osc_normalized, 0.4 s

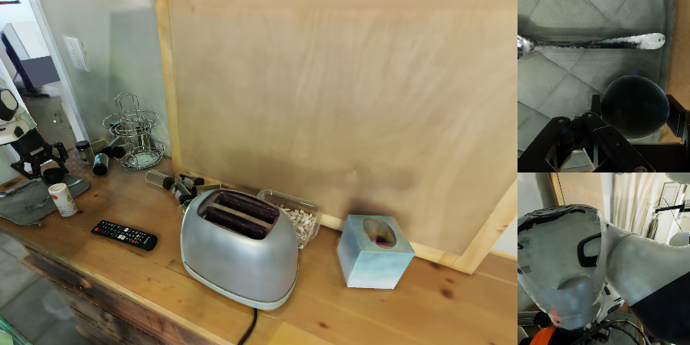R 393 314 31, 13 -16 -98, 99 1 14, 60. Camera 86 -562 548, 74 35 -57, 46 -89 5

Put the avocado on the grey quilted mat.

[0.000, 0.001, 0.003, 0.000, 0.005, 0.001, -0.37]
